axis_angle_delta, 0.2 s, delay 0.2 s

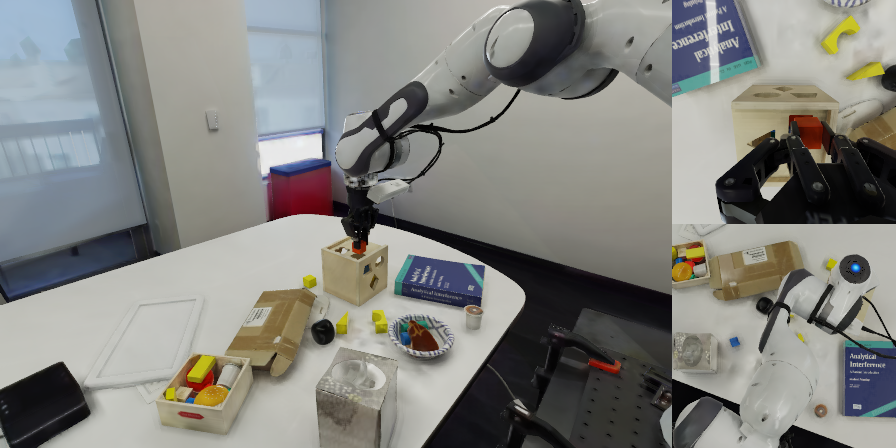R 708 -239 175, -1 1 -100, 2 100 1, 30. Camera 153 509 597, 61 -71 -36, -76 -64 -3

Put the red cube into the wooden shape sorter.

position: 0.3 -0.2 -0.4; rotation: -0.19 -0.92 -0.33 0.5; gripper: 0.0
